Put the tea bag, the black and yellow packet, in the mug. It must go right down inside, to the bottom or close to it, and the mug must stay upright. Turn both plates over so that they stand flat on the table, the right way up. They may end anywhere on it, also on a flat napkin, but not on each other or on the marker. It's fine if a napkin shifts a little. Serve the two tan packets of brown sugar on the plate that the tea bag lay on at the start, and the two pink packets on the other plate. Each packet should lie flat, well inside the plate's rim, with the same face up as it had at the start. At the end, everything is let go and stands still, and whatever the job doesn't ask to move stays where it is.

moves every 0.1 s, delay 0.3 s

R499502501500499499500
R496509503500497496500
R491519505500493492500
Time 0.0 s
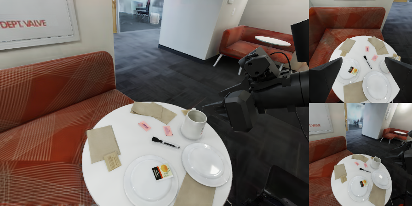C536 R539549327442561554568500574086

R487529506500488488500
R484537507500484486500
R483544507499482484500
R483551506498479483500
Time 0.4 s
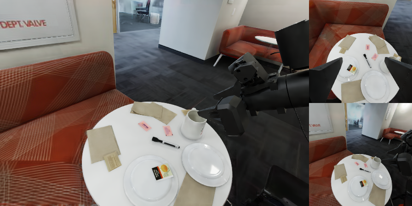C536 R536556328444567548560493579086

R484556505497477484500
R486558502497475485500
R488559500496474487500
R491559497495474488500
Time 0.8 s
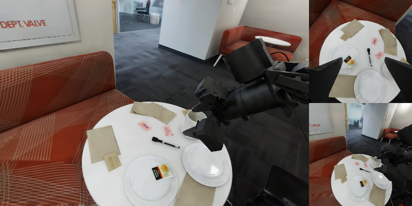C536 R529576331449580530533485593086

R495557496495475491500
R497553494495476493500
R499549492494479495500
R500542492495481496500
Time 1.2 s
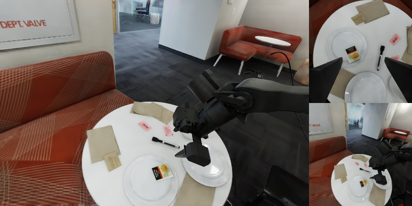C536 R526597330455589510500489599086

R501534493496485497500
R501524495497489499500
R501514497498494500500
R500506499
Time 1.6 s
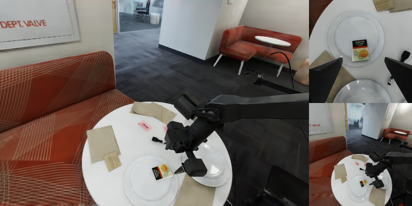C536 R526617327462592490469498595086

hold
hold
hold
hold
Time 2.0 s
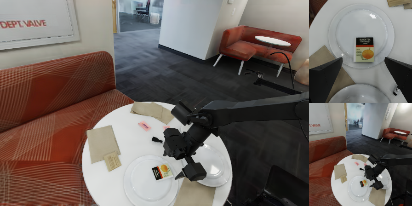C536 R526621326463592486464500593086

R500505500499500500490
R500509500499500500490
R499507501
R499506500500500500496
R499507501501500500493
R500506501
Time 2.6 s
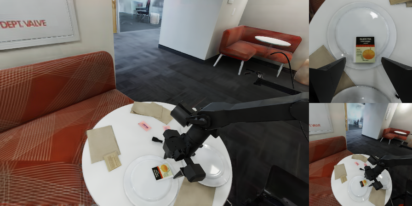C536 R526623326463592485464501593078

R500507500
R500507500
R500506500
R500503500
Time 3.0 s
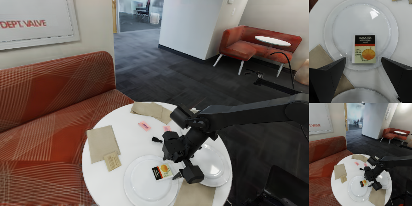C536 R526626326463592486464500593072

hold
R500500500500500500474
R500499500500500500474
R500500500500500500487
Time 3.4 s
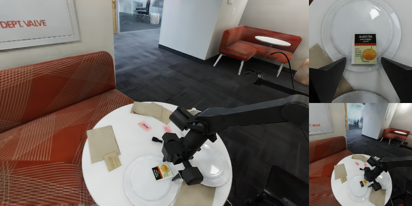C536 R526627326463592486464500593071

hold
hold
hold
R500494500500500500506
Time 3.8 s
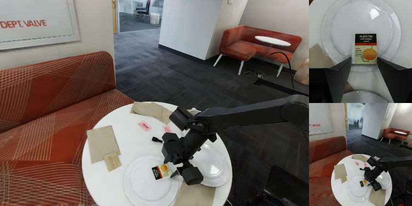C536 R526627326463592486464500593049

R500488500
R500484500
R500484500
R500490500
R500497500
hold
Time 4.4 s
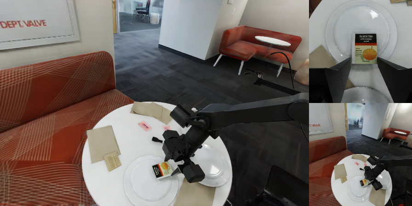C536 R526623326463592486464500593049

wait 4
R500499502501500499500
R501497510504498499500
R503494520508494498500
R507490529513491496500
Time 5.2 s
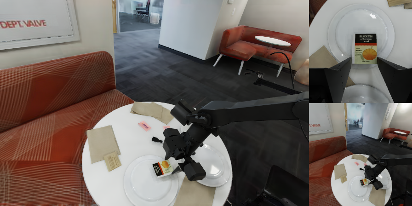C536 R526621326463592486464500593049

R510486536516489493500
R513481541519487491500
R516478545520486489500
R521475548520485487500
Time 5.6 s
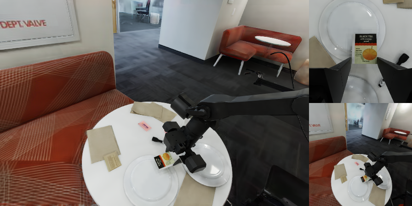C536 R528618337469595497454488588049

R524472548519483485500
R528468548519483483500
R530466544518484482500
R531465540515485481500
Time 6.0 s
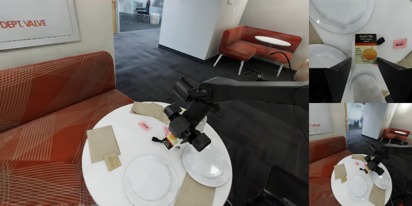C536 R536608355484597517433476570049

R532466535513487480500
R530466530511489481500
R528471523508490483500
R523475518506492486500
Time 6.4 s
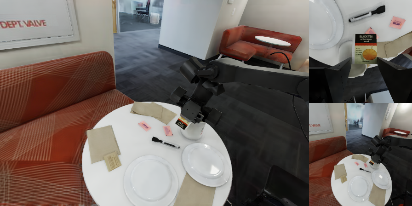C536 R548594371503593536415484549049

R518482513504494489500
R511488508502497493500
R505496503501499497500
hold
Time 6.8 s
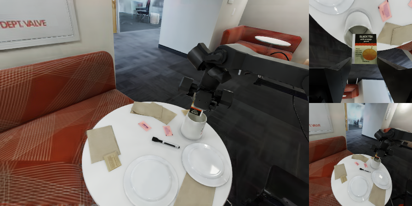C536 R557584379517587546408498538049

hold
hold
hold
R500505500
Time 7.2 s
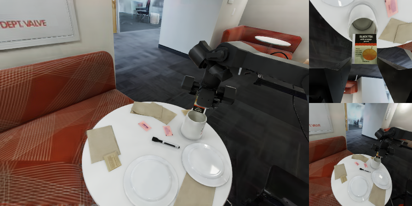C536 R559584380519587546407500537049

R500511500
R500515501
R500515501
R500515500
R500514500
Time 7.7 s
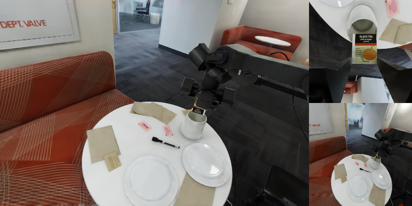C536 R559587380519587546407500537049

R500514501
R500514501
R500515501
R501515500
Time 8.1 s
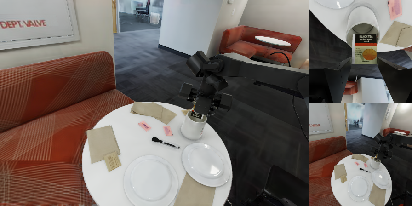C536 R559593380519587546407500537049

R500515500
R500515500
R500509501
R500509500
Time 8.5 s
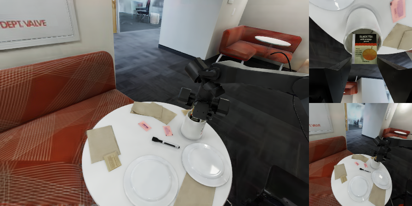C536 R559598380519587546407500537049

R500511500
R500510500
R500509500
R500509500
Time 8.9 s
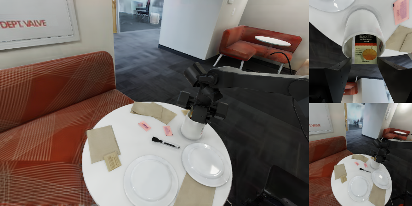C536 R559602380519587546407500537049

R500510500
R500506500
R500503500
hold
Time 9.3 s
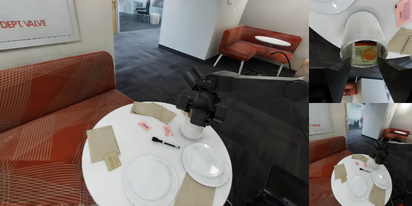C536 R559606380519587546407500537049

R500500500500500500514
R500501500500500500507
hold
hold
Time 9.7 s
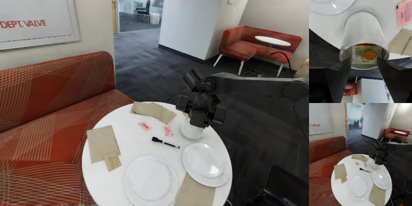C536 R559606380519587546407500537053

hold
hold
hold
R500495500
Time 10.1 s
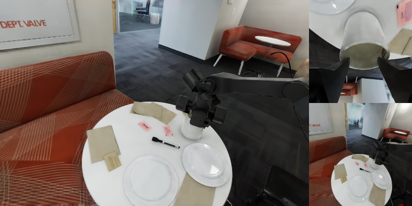C536 R559606380519587546407500537056

R500489500
R500487500500500500510
R500487500500500500510
R500488500500500500525
R500489500501500500518
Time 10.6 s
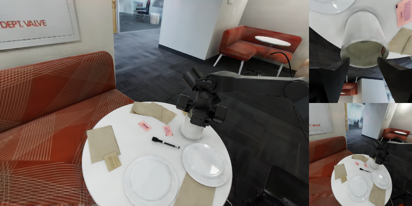C536 R559604380519587546407500537060

R500493500501500500509
R499497500
hold
hold
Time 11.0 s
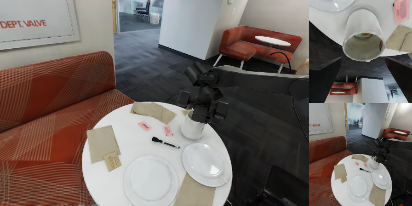C536 R559600380519586547407500537086

R503499495499500502500
R510499482496499504500
R518502466492498507500
R522504456490498509500
R520505456491498509500
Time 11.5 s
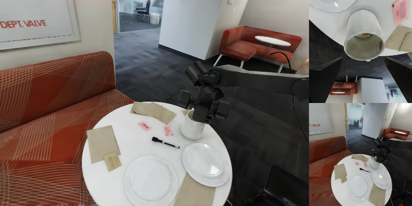C536 R560600377517588545407499537086

R514504468494499506500
R505502485497499503500
R500500497
hold
